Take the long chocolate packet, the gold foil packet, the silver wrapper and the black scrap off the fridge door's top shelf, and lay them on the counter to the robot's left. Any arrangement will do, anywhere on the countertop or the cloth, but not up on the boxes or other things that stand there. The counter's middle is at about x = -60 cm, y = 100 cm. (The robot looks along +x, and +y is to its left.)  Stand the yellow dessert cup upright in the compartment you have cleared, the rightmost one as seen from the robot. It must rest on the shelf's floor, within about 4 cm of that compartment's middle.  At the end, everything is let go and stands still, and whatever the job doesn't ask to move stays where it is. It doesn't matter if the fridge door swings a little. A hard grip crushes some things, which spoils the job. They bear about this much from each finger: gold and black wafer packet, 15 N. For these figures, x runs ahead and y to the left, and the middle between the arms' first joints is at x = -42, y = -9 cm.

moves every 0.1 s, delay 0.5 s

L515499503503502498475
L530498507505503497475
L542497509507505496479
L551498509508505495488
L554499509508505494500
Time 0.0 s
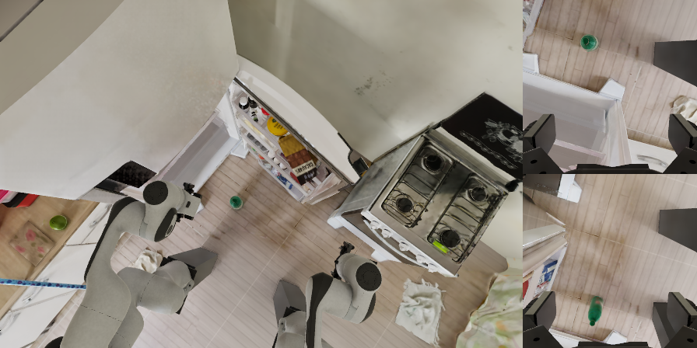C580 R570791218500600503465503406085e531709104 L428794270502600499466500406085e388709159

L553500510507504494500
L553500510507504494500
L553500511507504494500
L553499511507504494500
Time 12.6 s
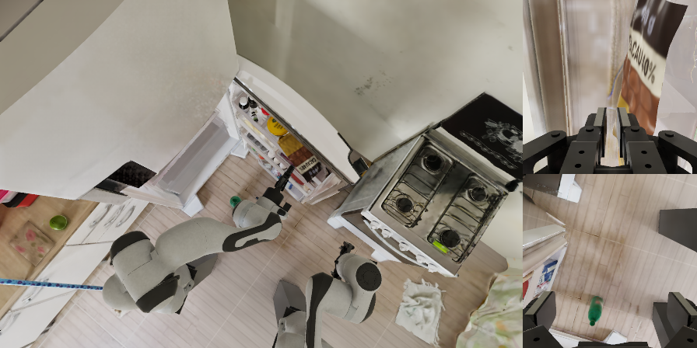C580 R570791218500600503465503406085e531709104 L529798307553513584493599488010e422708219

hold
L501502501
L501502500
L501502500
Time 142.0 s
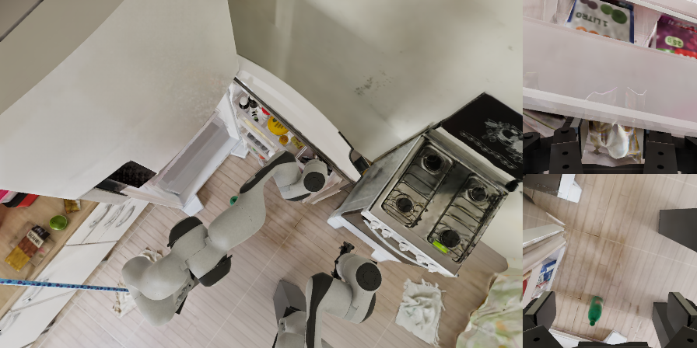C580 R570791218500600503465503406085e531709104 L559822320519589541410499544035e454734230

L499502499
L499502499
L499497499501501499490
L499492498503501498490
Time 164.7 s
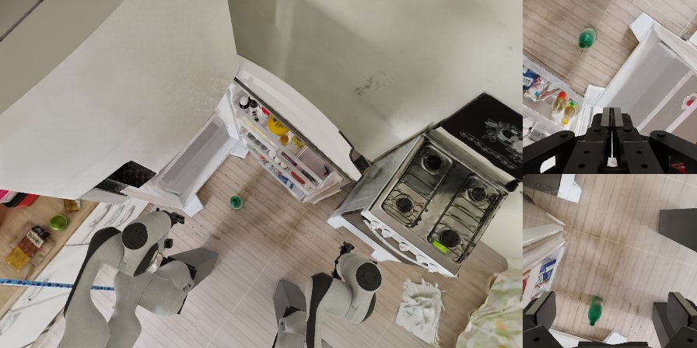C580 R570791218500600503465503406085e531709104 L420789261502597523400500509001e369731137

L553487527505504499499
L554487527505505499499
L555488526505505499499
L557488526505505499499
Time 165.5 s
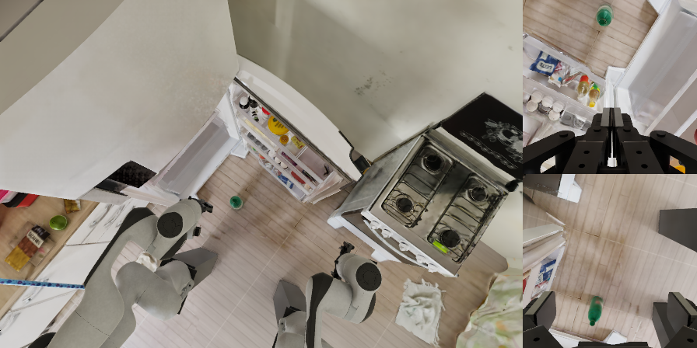C580 R570791218500600503465503406085e531709104 L445790274505596528402499521001e375713158

L560488524504506497499
L561488523504506497499
L561488522504506497499
L561488522504506497499
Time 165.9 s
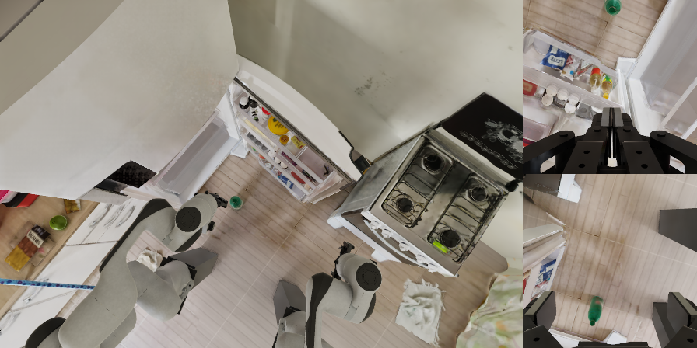C580 R570791218500600503465503406085e531709104 L459790279507595530404499527001e382707169

L562488521504507497499
L563488521504507497499
L562488521504508497499
L563488521504508497499
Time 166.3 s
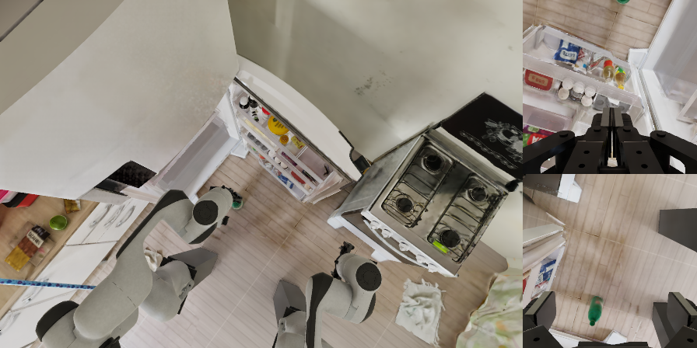C580 R570791218500600503465503406085e531709104 L473791285510595531406499534001e390703179

L563487521504509497499
L563487521504509497499
L563487521504509497499
L564487521504509497499
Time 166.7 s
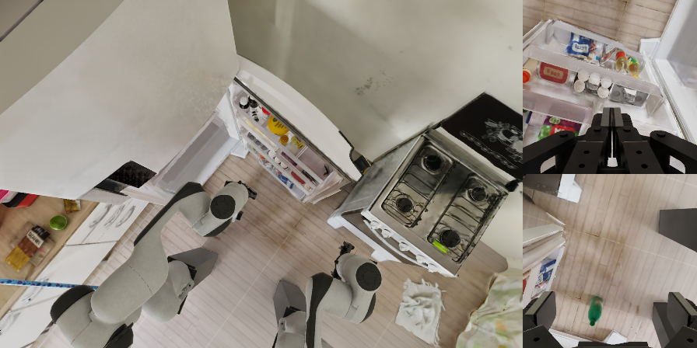C580 R570791218500600503465503406085e531709104 L487792289512594531408499540001e398701189

L564487520504510497499
L564487520504510497499
L565487519504510497499
L565486519503510496499
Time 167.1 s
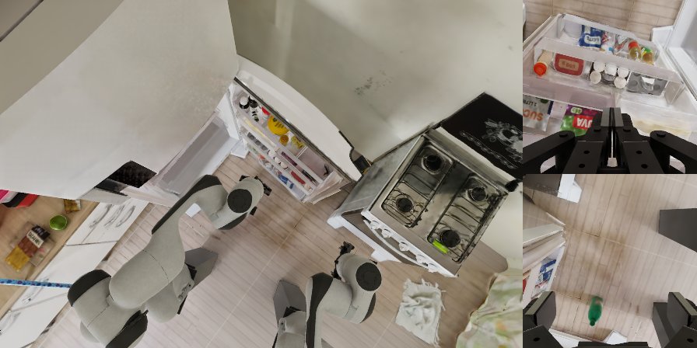C580 R570791218500600503465503406085e531709104 L501793294515594531411499546001e407701198

L566486519503510496499
L565486518503510496499
L562485517504509497499
L551485513503507497499
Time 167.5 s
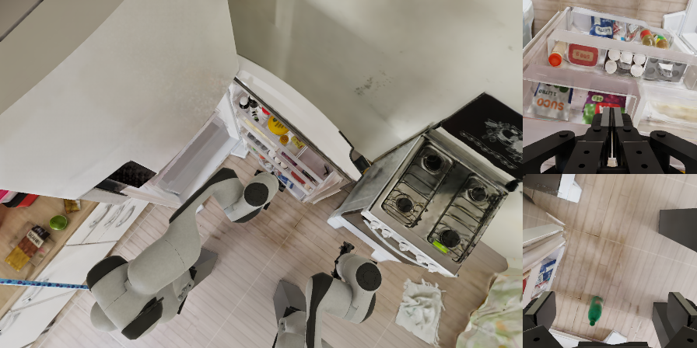C580 R570791218500600503465503406085e531709104 L514794298518593531416499554001e416704206

L546484512503506497499
L540483510503506498499
L536482509503505498499
L533482507502505498499
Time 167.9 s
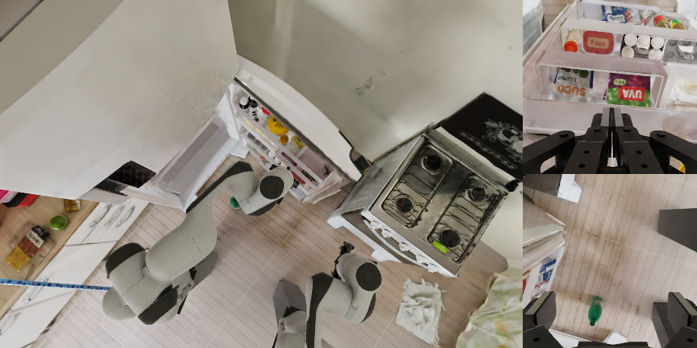C580 R570791218500600503465503406085e531709104 L529795302522593530420500561001e424707213

L530482505502504499499
L526481503502504499499
L524481502502503499499
L523481502502503499499
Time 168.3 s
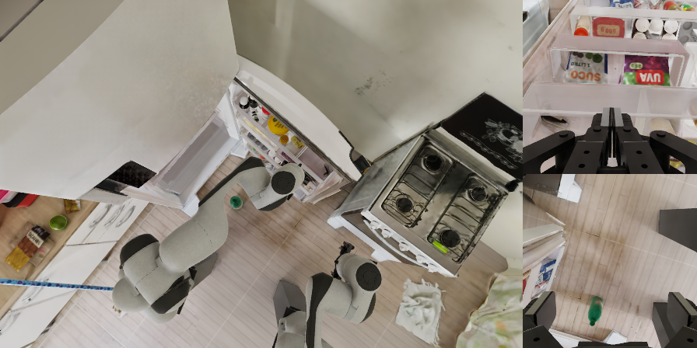C580 R570791218500600503465503406085e531709104 L538796305525592529423500564001e430711218

L522481502502503499499
L521481502502503499499
L518481501502503499499
L515481500
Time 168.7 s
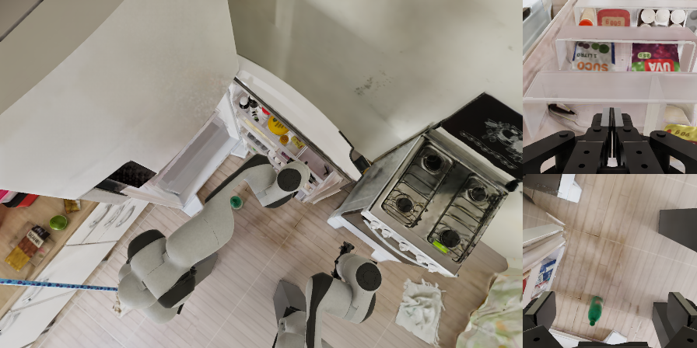C580 R570791218500600503465503406085e531709104 L543796307526592529425500566001e433713221

L513481499
L512481498
L512480498
L510483498
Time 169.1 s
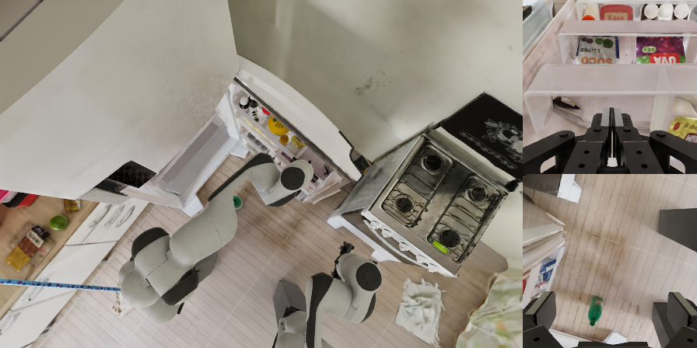C580 R570791218500600503465503406085e531709104 L545796308526592529426500567001e435714222

L506488499
L502495500
hold
L498502501
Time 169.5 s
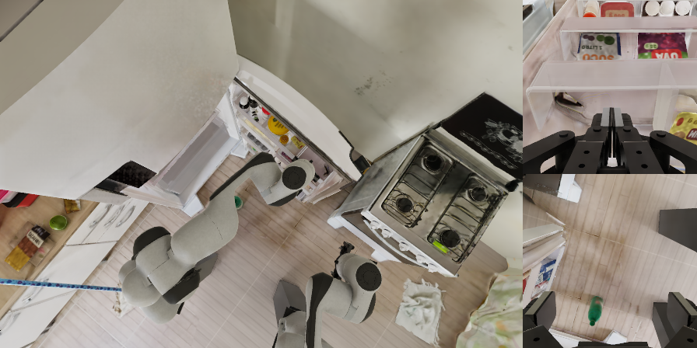C580 R570791218500600503465503406085e531709104 L547794308527592529427500568001e435715222

L498502501
L498502501
L498501501
L498501501
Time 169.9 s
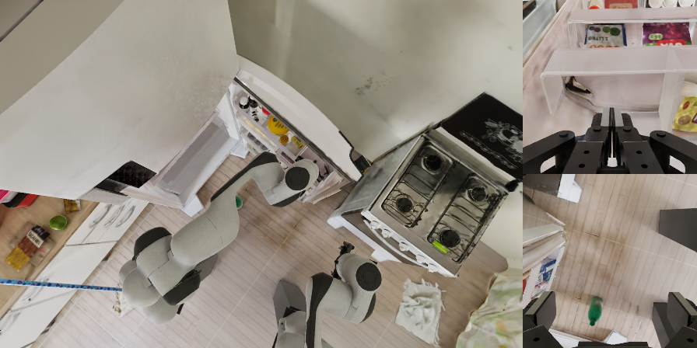C580 R570791218500600503465503406085e531709104 L549791307528591530427500569001e436715222

L498500501
L498500501
L498500501
hold
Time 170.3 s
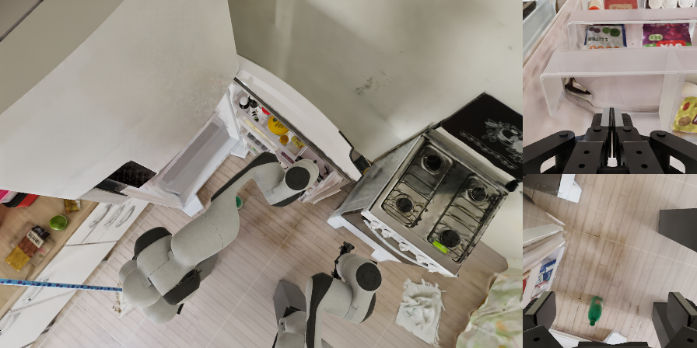C580 R570791218500600503465503406085e531709104 L549791308527591530427499569001e436715222

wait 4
L505506500496503494514
L511513500491507488509
L517518499487511483506
L521522501486512480500
L523523502486512478500
L525522501486512478500
L526521500486512478500
L527519501486512477500
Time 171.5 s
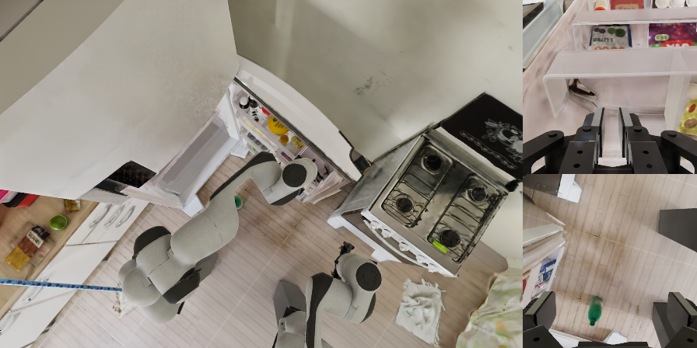C580 R570791218500600503465503406085e531709104 L550793307535591522432509572010e435716224

L530517503487511479500e491534550
L531516506488509480500e489542555
L532515508491506484500
L530514511493503488500
